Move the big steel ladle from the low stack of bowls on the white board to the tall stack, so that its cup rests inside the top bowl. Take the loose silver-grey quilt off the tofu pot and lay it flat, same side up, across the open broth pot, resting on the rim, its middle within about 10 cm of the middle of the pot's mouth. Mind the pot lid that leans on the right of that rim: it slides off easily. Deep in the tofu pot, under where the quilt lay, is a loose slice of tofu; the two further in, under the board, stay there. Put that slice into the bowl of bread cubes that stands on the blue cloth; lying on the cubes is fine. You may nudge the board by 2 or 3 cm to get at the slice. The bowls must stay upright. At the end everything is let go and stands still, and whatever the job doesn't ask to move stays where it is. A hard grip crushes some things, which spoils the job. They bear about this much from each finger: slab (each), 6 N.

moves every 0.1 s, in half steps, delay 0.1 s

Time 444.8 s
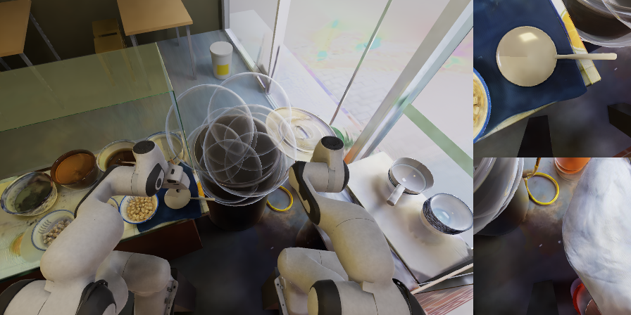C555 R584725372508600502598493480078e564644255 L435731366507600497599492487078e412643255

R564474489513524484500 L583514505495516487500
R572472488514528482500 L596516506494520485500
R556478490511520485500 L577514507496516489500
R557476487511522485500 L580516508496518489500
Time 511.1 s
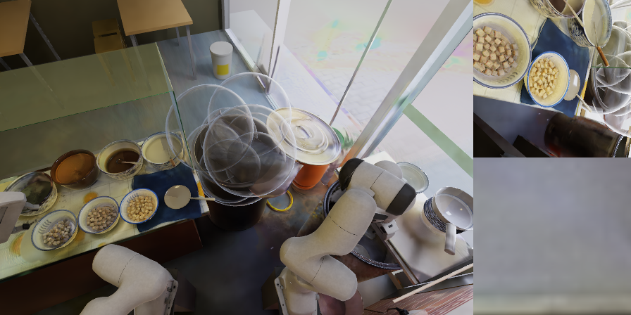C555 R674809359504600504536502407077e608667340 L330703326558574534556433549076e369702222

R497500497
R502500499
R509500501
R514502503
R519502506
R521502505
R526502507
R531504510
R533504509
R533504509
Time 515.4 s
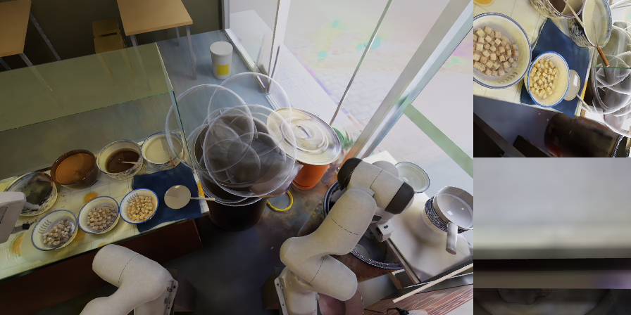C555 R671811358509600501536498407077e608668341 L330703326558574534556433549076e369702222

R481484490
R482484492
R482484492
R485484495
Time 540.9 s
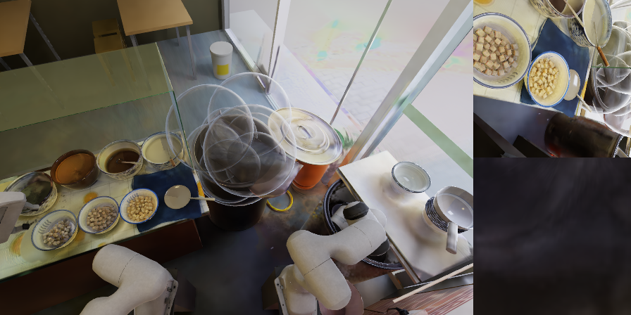C555 R658892375490593535500535406043e633744332 L330703326558574534556433549076e369702222

R490502502
R490502502
R491502504e497502503
R491502504e497502503
R491502504
R491502504
R491502504
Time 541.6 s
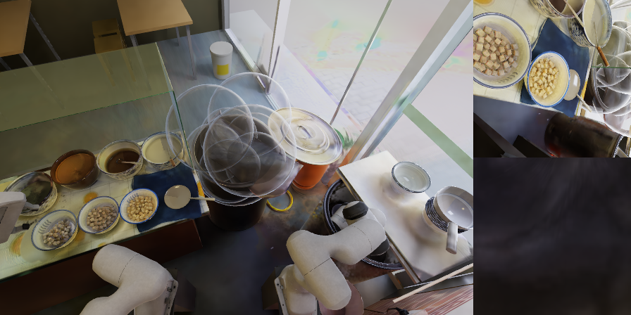C555 R658892375490593534498534406043e633744333 L330703326558574534556433549076e369702222

R491502504
R491502504
R489498504497484508500
R486496503490472514500
R484492502486464518500
R484486502484462519500
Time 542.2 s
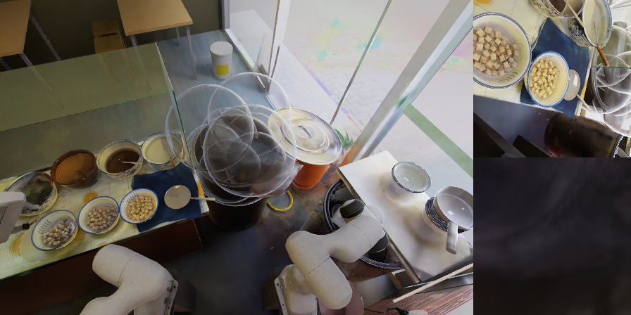C555 R657893375484594531504532405043e630743337 L330703326558574534556433549076e369702222

R483484500484462519500
R484480497484466519500
R483478496486470518500
R485476495487474516500
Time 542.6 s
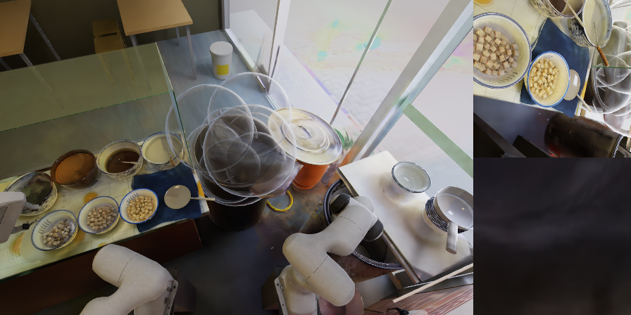C555 R655893375473594519518524405043e625742344 L330703326558574534556433549076e369702222

R485476495489476515500
R487476494489476515500
R486476492487476516500
R485476493487476516500
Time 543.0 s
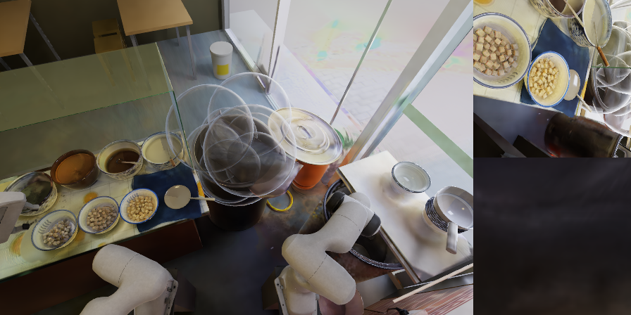C555 R654891375468594512527521406043e622741347 L330703326558574534556433549076e369702222

R484474491490474514500
R484474491497472514500
R483472489501470515500
R481470488506466517500
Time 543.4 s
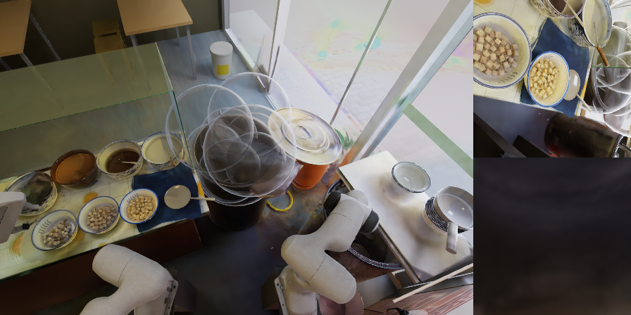C555 R654890375464593505536519409043e621741348 L330703326558574534556433549076e369702222

R480470486511464517500
R480468486513462517500
R479466484513462518500
R479466484513464518500
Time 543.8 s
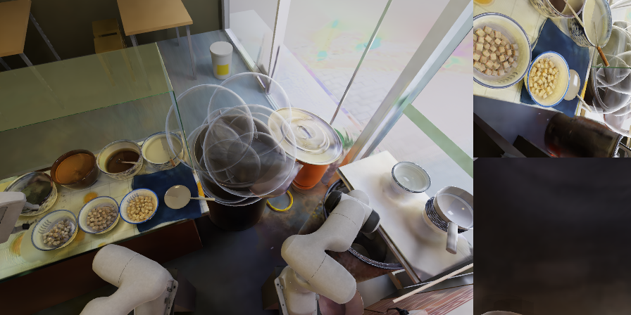C555 R652889375460591503549525417043e621740348 L330703326558574534556433549076e369702222

R479464484515462518500
R478464482515462518500e539462474
R478462482516460520500e539462474
R478460482518460519500
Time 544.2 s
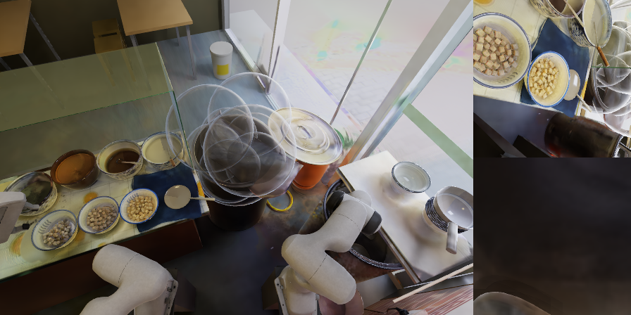C555 R651888374456590502560531427043e623739347 L330703326558574534556433549076e369702222

R480460480518460519500
R480460482517460517500
R483464483512470515500
R485466484509480512500
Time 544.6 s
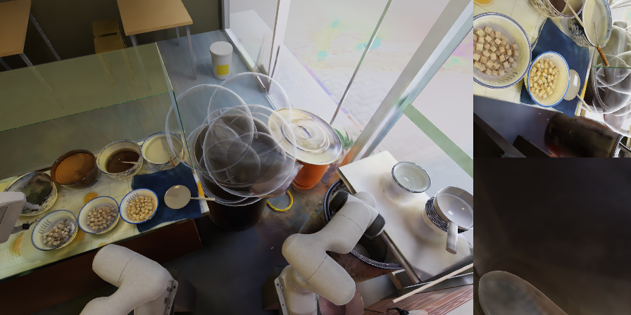C555 R649886374450587500571540442043e625738346 L330703326558574534556433549076e369702222

R488470485506486511500
R490472485504490509500
R490472485504492509500
R490474485504492509500
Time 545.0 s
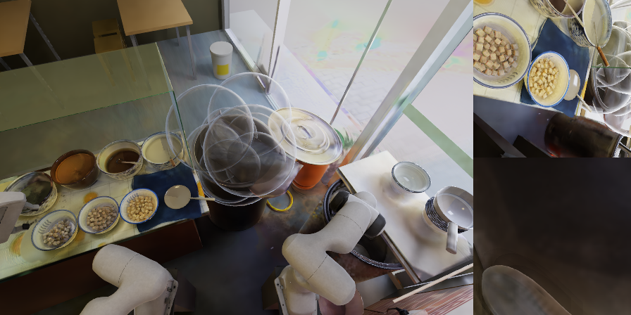C555 R649885374450586499572541445043e626737345 L330703326558574534556433549076e369702222

R492476486503494507500
R493482488500496506500
R496490491
R499498492
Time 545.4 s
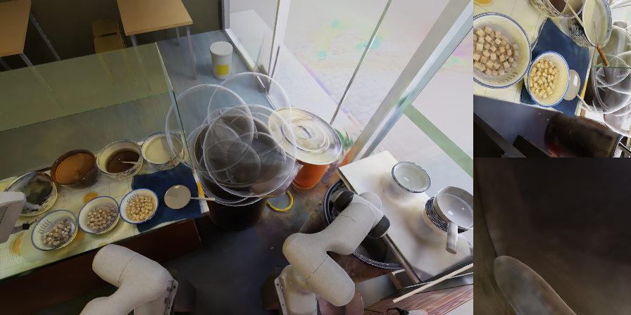C555 R647881372446584499571546447043e628734344 L330703326558574534556433549076e369702222

R502504495
R505508496
R505508496
R506508498
R506508498
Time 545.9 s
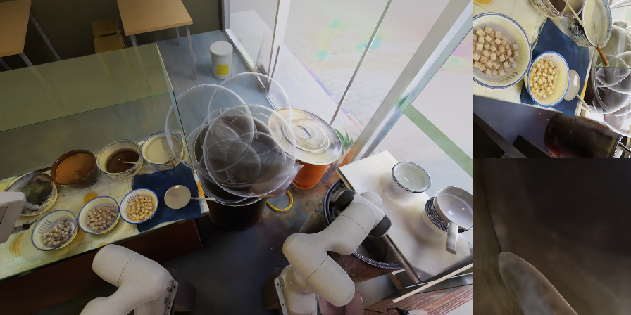C555 R647881372446584499571546447043e628733344 L330703326558574534556433549076e369702222

R506508498
R506508498
R506508498
R506508500
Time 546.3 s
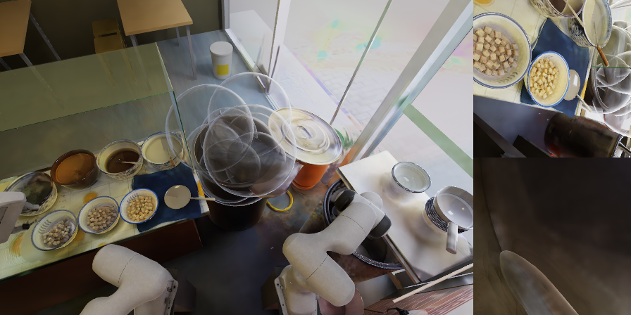C555 R647881372446584499571546447043e628733344 L330703326558574534556433549076e369702222

R506508500
R505506502
R504506505
R505506507
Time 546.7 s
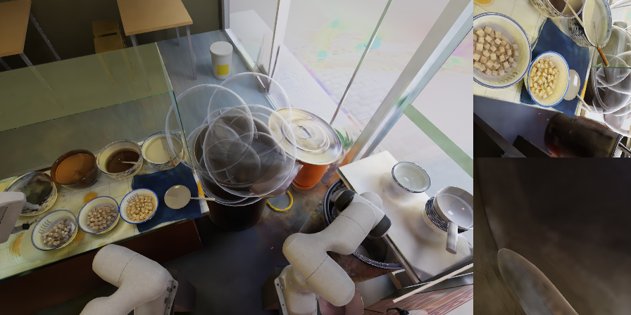C555 R647882371446584498572545447043e628733344 L330703326558574534556433549076e369702222

R505504507
R504504505
R503502503
hold
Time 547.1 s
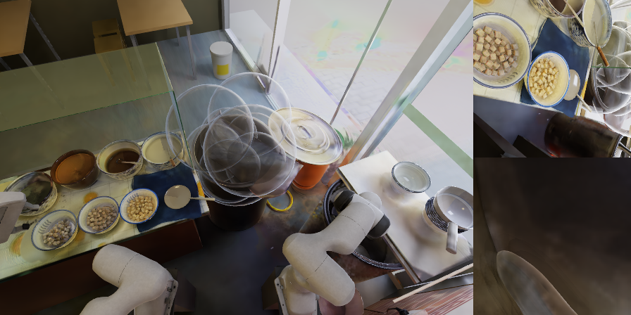C555 R647882372446584498572545448043e627734344 L330703326558574534556433549076e369702222

hold
hold
hold
R499494498505492502500
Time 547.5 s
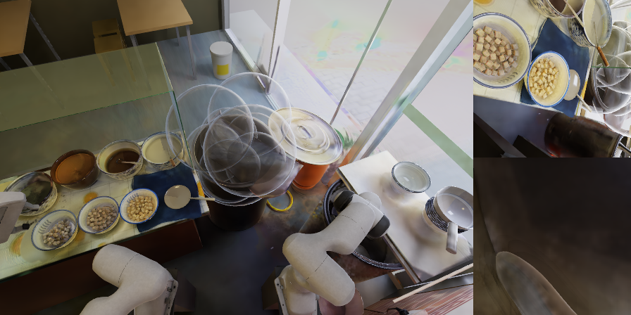C555 R647882372447584498572545447043e627734344 L330703326558574534556433549076e369702222

R496490495510480505500
R495486493515470507494
R493482492519464510494
R490478491519462512500
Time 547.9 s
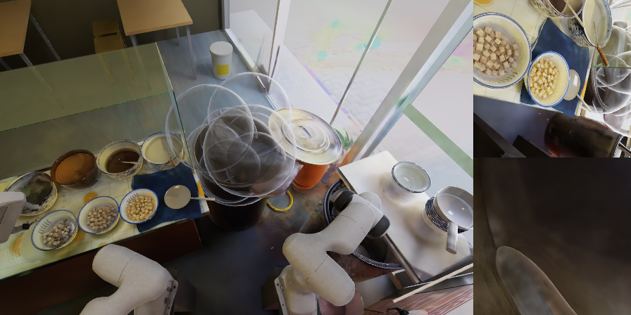C555 R647882371447584496577547457033e627734344 L330703326558574534556433549076e369702222

R489476489520460514500
R488480492522464518500
R485482493525470521500
R483488496526474522495
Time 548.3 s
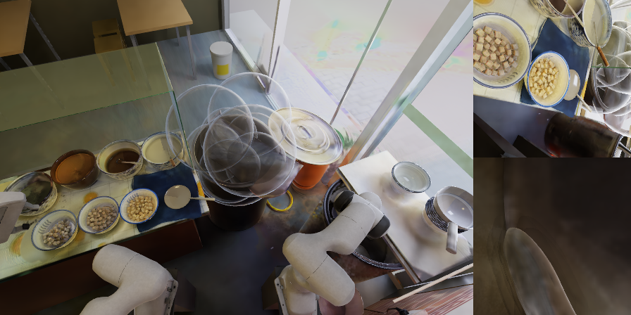C555 R646882370444582492581553476035e628735343 L330703326558574534556433549076e369702222

R481496496526476524495
R483502496526476522500
R484508497526476522500
R485510499523478521500
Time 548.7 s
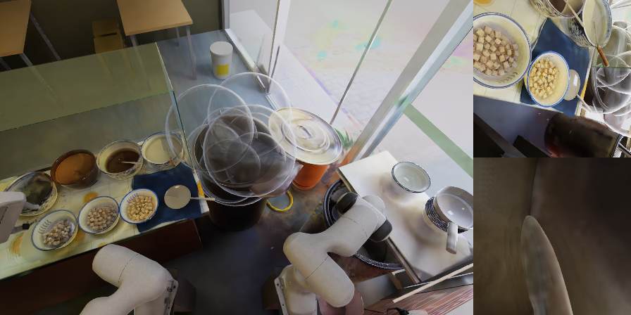C555 R643882368437578493578562491028e630736341 L330703326558574534556433549076e369702222

R485508501523480521500
R488500502519486516500
R491492505515492511500
R493484505512496508500
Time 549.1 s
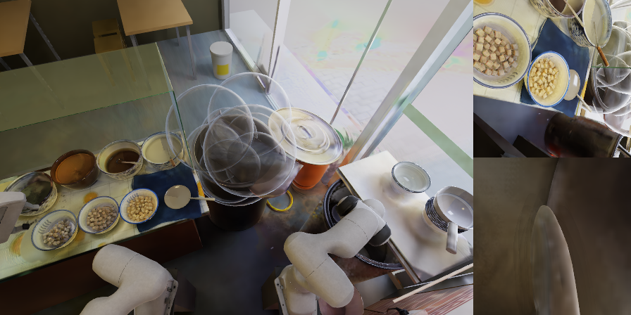C555 R641884368433574493574567501028e630739339 L330703326558574534556433549076e369702222

R493476505509496507500
R493476505508496505500
R495476504507498506500
R496478501507498506500
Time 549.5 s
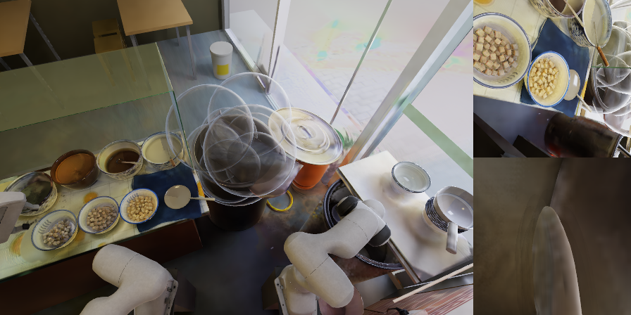C555 R640884368433574493574567502028e631740339 L330703326558574534556433549076e369702222

R496478501507498506500
R496478501507498506500
R496478501507498506500
R496478501507498506500
R497478499504498505500
R499482498
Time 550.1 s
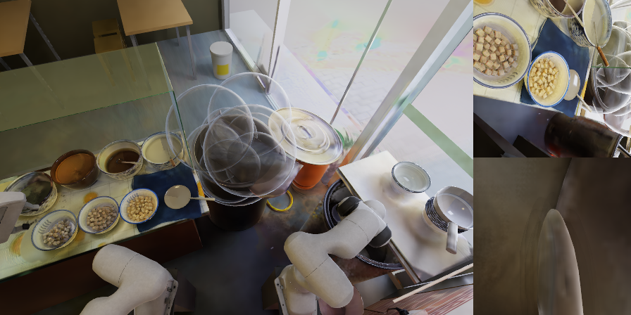C555 R640883368431573494573569504028e631739338 L330703326558574534556433549076e369702222

R501486497
R499492498
hold
hold
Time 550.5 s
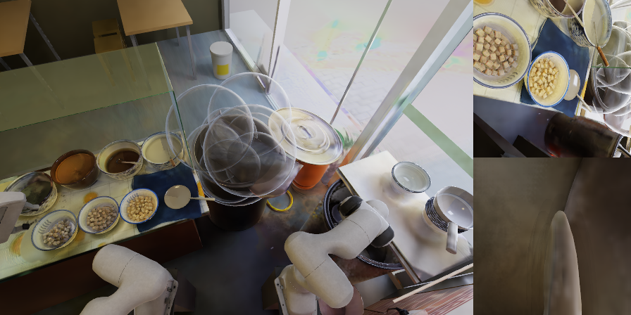C555 R640880368431572494572570505028e632737338 L330703326558574534556433549076e369702222

R500506500
R500506500
R500506500
R500506500
R500506500
R500506500
R500506500
R500506500
R500504500497502499500
R500504500
R500504500497504497500
R500502500495504498500
R500502500495506498500
R500500500495506498500
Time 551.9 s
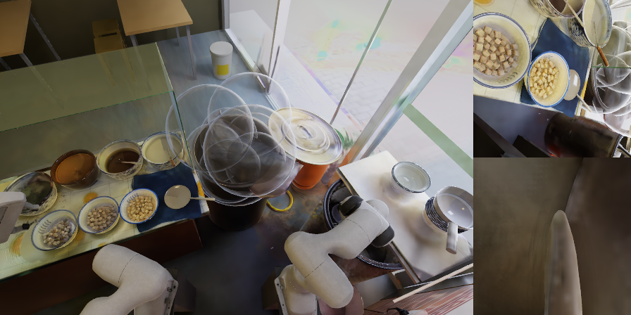C555 R640880368431572494572570503028e632737338 L330703326558574534556433549076e369702222

R502500499496506500500
hold
hold
hold
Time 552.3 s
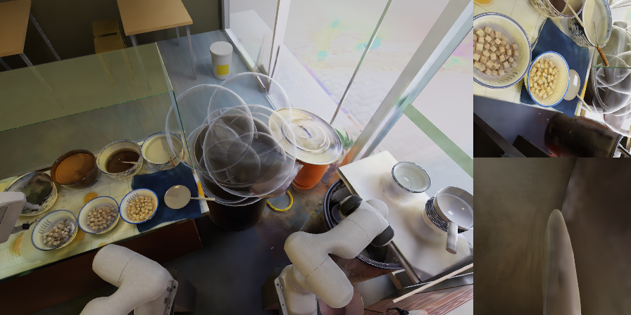C555 R640880368431572494572569501028e632737338 L330703326558574534556433549076e369702222

hold
R500498504
R500498504
R500498504
hold
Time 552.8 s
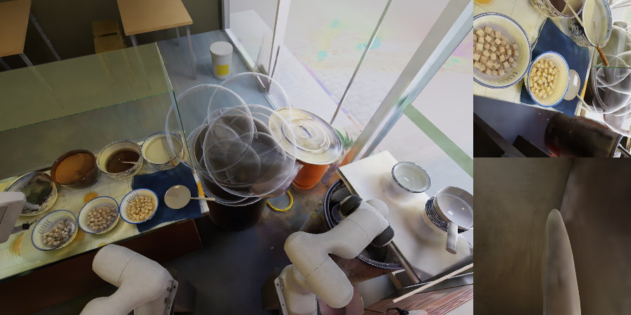C555 R640880368431572494572569500028e632737338 L330703326558574534556433549076e369702222

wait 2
R498496501
R498494501
R498492501
R497490499
R496490500
R496488500
R496488500
R497488499
R497488499
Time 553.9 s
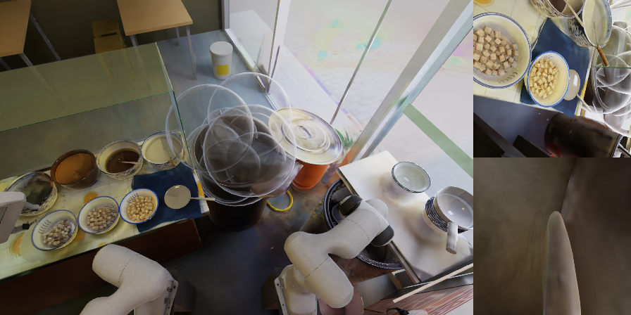C555 R640880368431572495572569499028e632737338 L330703326558574534556433549076e369702222

R497488497
R497488497
R497488499
R500490500
R500494500
hold
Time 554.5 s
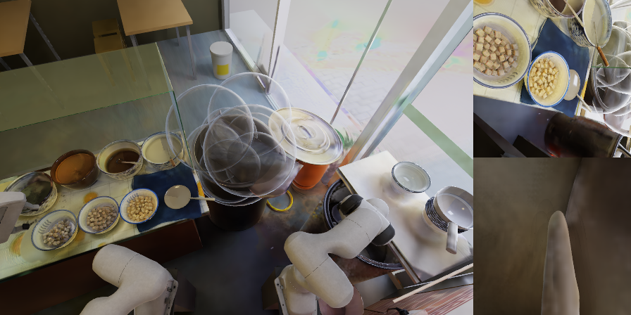C555 R639878368431572494572570499028e632735338 L330703326558574534556433549076e369702222

hold
hold
R502504499
R502504499
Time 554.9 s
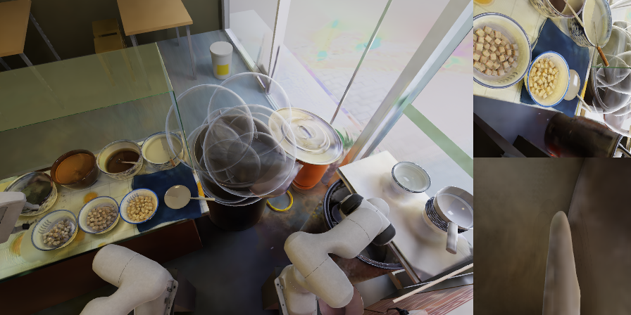C555 R639878368430572494572570500028e632734338 L330703326558574534556433549076e369702222

R502504499
R502504499
R502504499
R502504499
R502504499499500498486
R500504500499500498486
R500504500500500500494
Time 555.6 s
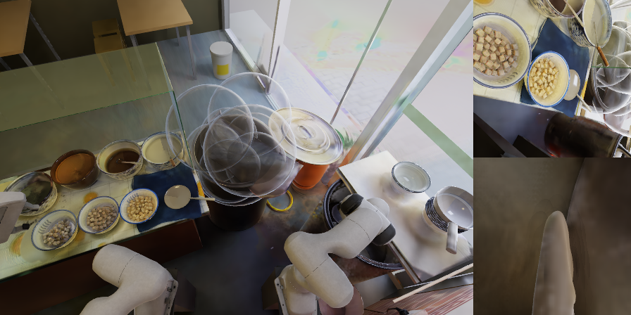C555 R639878368431572494572569500016e632734338 L330703326558574534556433549076e369702222

hold
hold
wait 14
R504500500500508496500
R509496496502516493500
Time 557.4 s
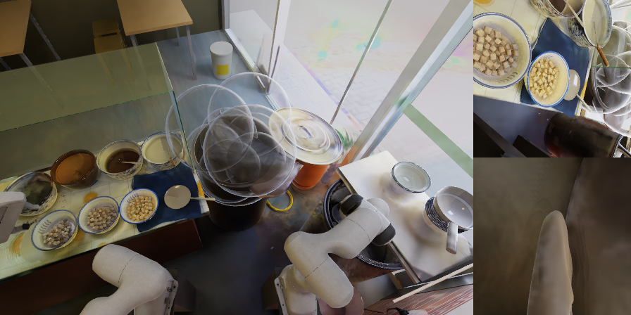C555 R639879368431572494572569500012e632735338 L330703326558574534556433549076e369702222

R512492493502524489500
R512488487502528489500
R509480484502530489500
R504470483503530490500
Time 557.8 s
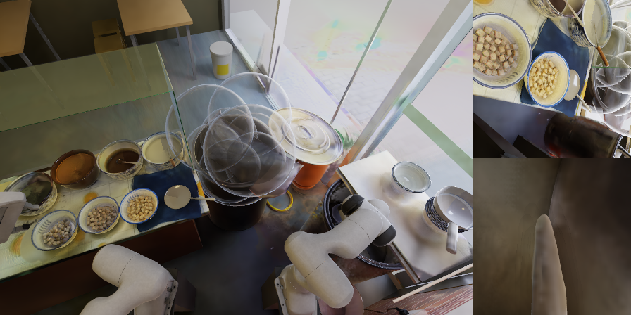C555 R642881367436576503576564492013e633734337 L330703326558574534556433549076e369702222

R503462486503530490500
R501454487503532492500
R502450489503534492500
R505448490505534492500
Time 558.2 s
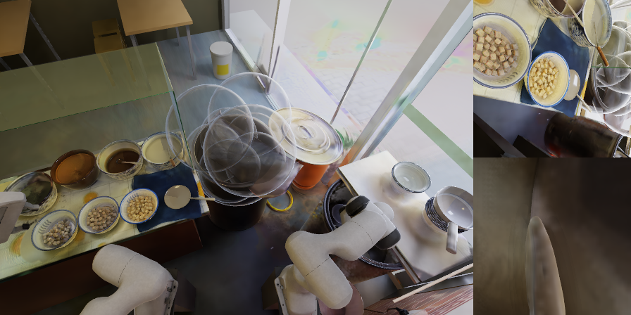C555 R643881366441579513577561480013e636732334 L330703326558574534556433549076e369702222

R505446490505536492500
R505446490505536492500
R502448493504526494500
R498452494504514499500
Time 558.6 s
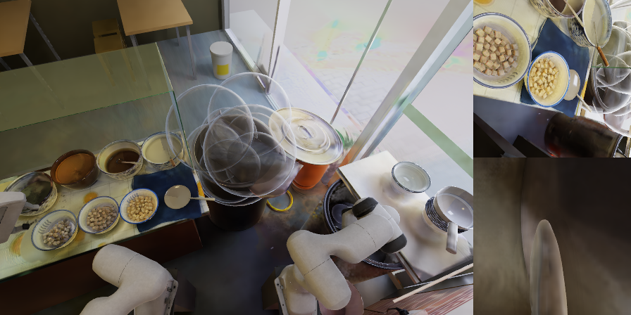C555 R645879364448582524575558468013e639728330 L330703326558574534556433549076e369702222

R496458500502506499500
R497462503
R495464504
R497464503
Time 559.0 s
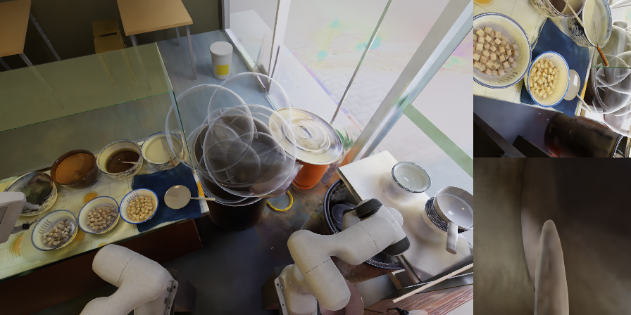C555 R645878364448582526574558466013e640727328 L330703326558574534556433549076e369702222

R496466500
R492474497
R491484493
R493496492
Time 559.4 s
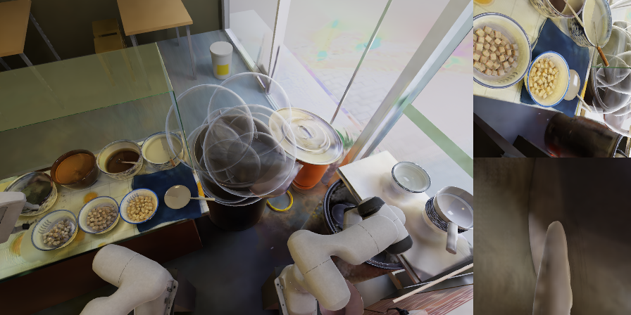C555 R645873365449582526575557466013e640723328 L330703326558574534556433549076e369702222

R496502495
R499508498
R499508503
R500508504
